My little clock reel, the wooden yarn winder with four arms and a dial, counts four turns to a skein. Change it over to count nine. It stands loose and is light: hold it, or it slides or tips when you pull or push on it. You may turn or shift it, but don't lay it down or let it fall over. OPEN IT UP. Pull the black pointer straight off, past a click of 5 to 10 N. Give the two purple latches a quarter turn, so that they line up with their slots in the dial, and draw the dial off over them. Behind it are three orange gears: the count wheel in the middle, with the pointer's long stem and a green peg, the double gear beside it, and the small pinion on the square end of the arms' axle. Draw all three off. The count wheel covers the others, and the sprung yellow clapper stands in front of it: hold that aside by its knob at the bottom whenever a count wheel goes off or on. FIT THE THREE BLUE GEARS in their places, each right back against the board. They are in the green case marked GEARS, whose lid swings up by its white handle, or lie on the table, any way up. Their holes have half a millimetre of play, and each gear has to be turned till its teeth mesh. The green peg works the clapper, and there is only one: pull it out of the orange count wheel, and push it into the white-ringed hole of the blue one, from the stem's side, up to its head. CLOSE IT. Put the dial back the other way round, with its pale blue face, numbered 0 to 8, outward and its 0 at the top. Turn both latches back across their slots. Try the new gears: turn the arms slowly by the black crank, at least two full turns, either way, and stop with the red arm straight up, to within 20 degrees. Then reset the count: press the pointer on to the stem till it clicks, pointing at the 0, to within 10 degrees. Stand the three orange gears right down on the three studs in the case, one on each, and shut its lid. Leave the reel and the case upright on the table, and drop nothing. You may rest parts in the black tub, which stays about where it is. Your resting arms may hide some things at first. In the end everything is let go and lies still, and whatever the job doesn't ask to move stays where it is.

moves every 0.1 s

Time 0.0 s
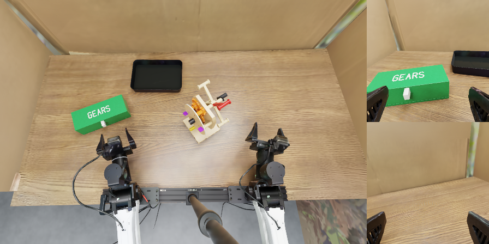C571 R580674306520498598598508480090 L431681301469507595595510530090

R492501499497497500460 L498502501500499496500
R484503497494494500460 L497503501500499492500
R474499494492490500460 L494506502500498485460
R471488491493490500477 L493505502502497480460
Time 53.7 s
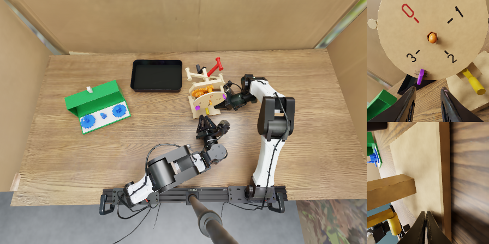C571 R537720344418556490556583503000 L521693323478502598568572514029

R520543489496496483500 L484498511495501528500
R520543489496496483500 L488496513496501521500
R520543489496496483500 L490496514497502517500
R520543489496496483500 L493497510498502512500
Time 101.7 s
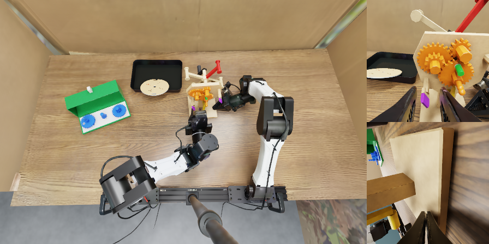C571 R535720343417555489555584502000 L513678324492513599600497509027

R524543494498497482500 L527499502502502506500
R524543494498497482500 L527499502501502505500
R524543494498497482500 L525500501501502505500
R524543494498497482500 L522499500501502504500
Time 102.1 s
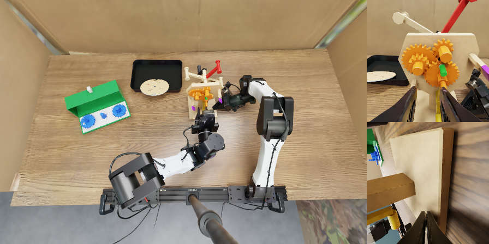C571 R535720343417555489555584502000 L520678325494511599600500506027

R524543494498497482500 L518501500501501504500
R524543494498497482500 L515500502500501503500
R524543494498497482500 L513499505
R524543494498497482500 L512499506
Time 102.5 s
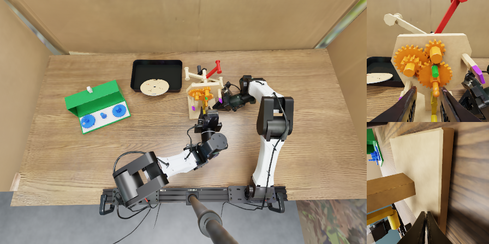C571 R535720343417555489555584502000 L522678326495510599600501505027

R524543494498497482500 L512501508
R524543494498497482500 L511503507500501503500
R524543494498497482500 L510503506500502503500
R524543494498497482500 L508502505
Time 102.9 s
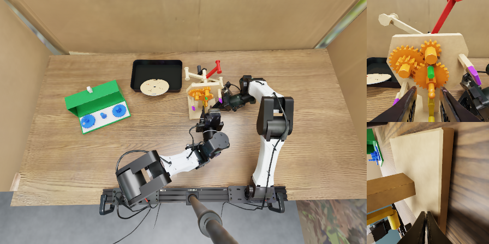C571 R535720343417555489555584502000 L524678327495510599600502505027

R524543494498497482500 L507501504
R524543494498497482500 L507501504
R524543494498497482500 L507501504
R524543494498497482500 L505501503
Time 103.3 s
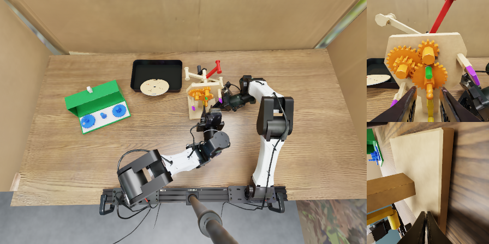C571 R535720343417555489555584502000 L525678328495510599600503505027

R524543494498497482500 L503500502
R524543494498497482500 L502500501
R524543494498497482500
R524543494498497482500
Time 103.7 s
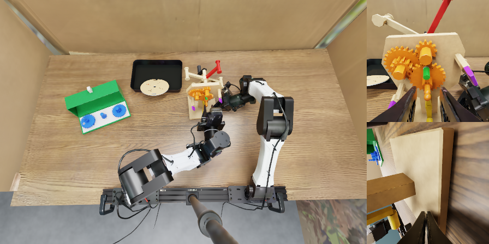C571 R535720343417555489555584502000 L525678328496510599600503504027

R524543494498497482500
R524543494498497482500
R524543494498497482500 L499500506500498498500
R524543494498497482500 L498501512499498495500
R524543494498497482500 L497501516499498495500
R524543494498497482500 L498502515499499495500
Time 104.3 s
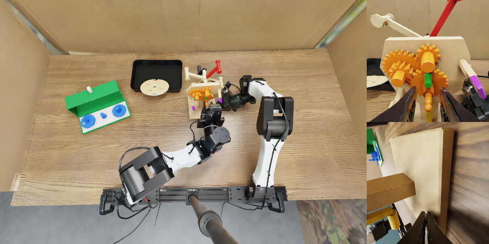C571 R535720343417555489555584502000 L525678332493510599600500507027

R524543494498497482500 L500503510499500497500
R524543494498497482500 L501503507
R524543494498497482500 L500503507
R524543494498497482500 L500502508
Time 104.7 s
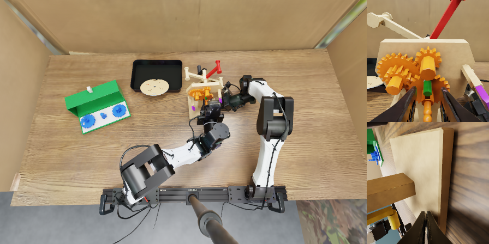C571 R535720343417555489555584502000 L525678335494511599600499507027

R524543494498497482500 L500502508
R524543494498497482500 L500502508
R524543494498497482500 L500503505
R524543494498497482500 L500503503
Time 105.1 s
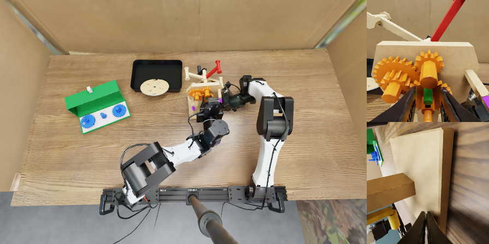C571 R535720343417555489555584502000 L524678338494511599600498507027

R524543494498497482500 L501502500
R524543494498497482500
R524543494498497482500
R524543494498497482500
R524543494498497482500
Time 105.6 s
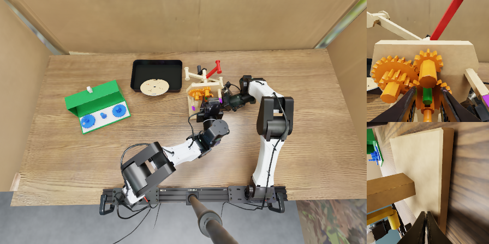C571 R535720343417555489555584502000 L524678338494511599600499506027

R524543494498497482500
R524543494498497482500
R524543494498497482500
R524543494498497482500 L500500500500500499494
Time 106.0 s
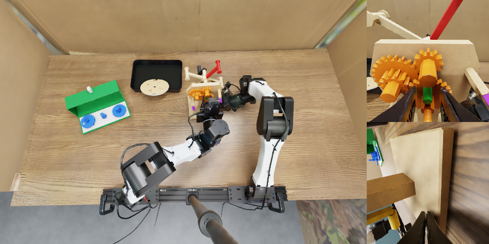C571 R535720343417555489555584502000 L524679338494512599600499506026

R524543494498497482500 L500500500500500499494
R524543494498497482500 L500500500500500500488
R524543494498497482500 L500500500500500500488
R524543494498497482500 L500500500500500500490
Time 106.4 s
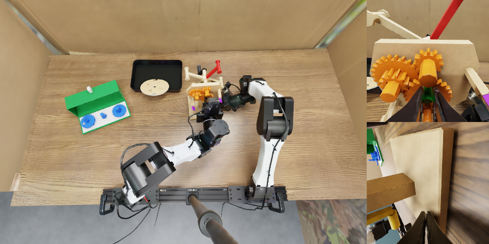C571 R535720343417555489555584502000 L524679338494512599600498506011

R524543494498497482500 L500500500500500500493
R524543494498497482500 L500500500500500500494
R524543494498497482500 L500500500500500500495
R524543494498497482500 L500500500500500500495
R524543494498497482500 L500500500500500500504
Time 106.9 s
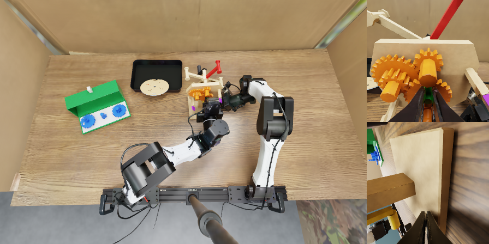C571 R535720343417555489555584502000 L524679338494512599600498506009

R524543494498497482500
R524543494498497482500
R524543494498497482500
R524543494498497482500
R524543494498497482500
R524543494498497482500
R524543494498497482500
R524543494498497482500 L501500496
R524543494498497482500 L501500492
R524543494498497482500 L501500487
R524543494498497482500 L501500482
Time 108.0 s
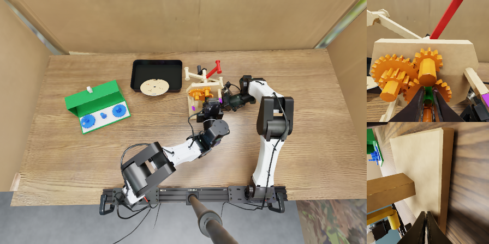C571 R535720343417555489555584502000 L525679337494512599600498507009

R524543494498497482500 L501500472
R524543494498497482500 L501500464
R524543494498497482500 L485500465498498503500
R524543494498497482500 L466496474498494504500
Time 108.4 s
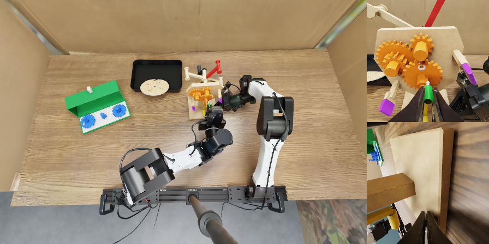C571 R535720343417555489555584502000 L526681328496514599600502504009

R524543494498497482500 L462491484499491501500
R521537495498497484500 L457490489500490500500
R518531496499498487500 L451494492499489501500
R514525497499498489500 L443496492498487503500
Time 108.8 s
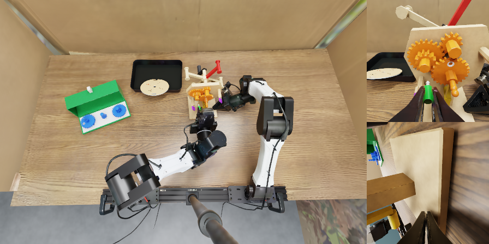C571 R535720343417555489555584502000 L517679326490517598599506510009

R514525497499498489500 L456495494500489501500
R511520498499499491500 L457495494501490499500
R508514499500499493500 L453499495499489501500
R505508499500499496500 L444500495498487502500
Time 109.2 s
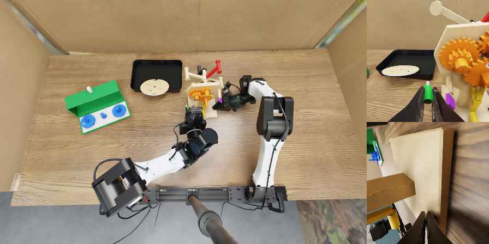C571 R535720343417555489555584502000 L502679326479520596598510519009

R505508499500500496500 L457497495500490500500
R505503500500500496500 L458498495500489499500
R505498500500500496500 L454501496498489499500
R506493500500500496500 L446502496498487498500
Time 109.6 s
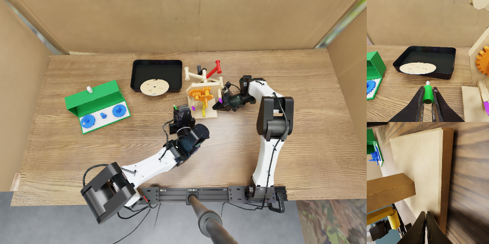C571 R535720343417555489555584502000 L490679326469524592595512529009

R506493501501500496500 L459500496500490497500
R510489502501499496500 L462503496500490496500
R513485503502499497500 L459506496498490496500
R515481507504499498500 L451507496497488495500
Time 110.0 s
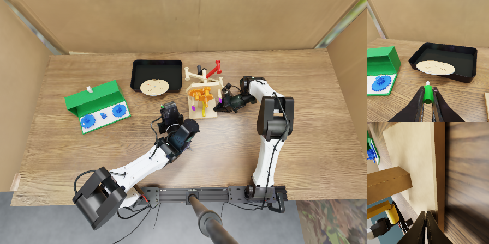C571 R537719340419557485557582498000 L479679327460526588592511538009

R512481511507499500500 L464504495499491495500
R508481508508499505534 L465505495499491493500
R505481502507498510534 L461508495498489493500
R503479499507498513520 L453507496498487491500
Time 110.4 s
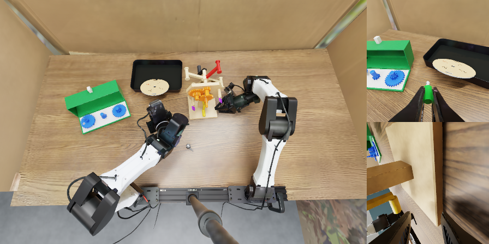C571 R540717339418555483556583498033 L464681327450533580586508550009

R499480497508500518500 L454506496499486489500
R494483494508501521500 L455505496500485488500
R492486491505502521500 L464503497501487488500
R488487491505504521500 L465500499502487487500
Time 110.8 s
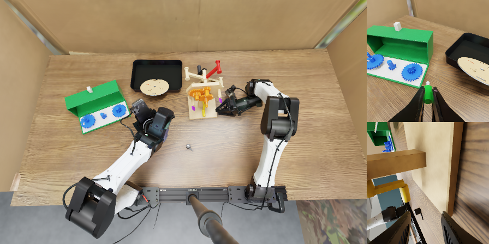C571 R539714335411542484543590499033 L449685326441542569577504563009

R485489491506505521500 L463496500504486485500
R487489495505505517500 L471494500505488487500
R484488500506505514500 L471494500505487486500
R480490504506504511500 L467496499504485485500
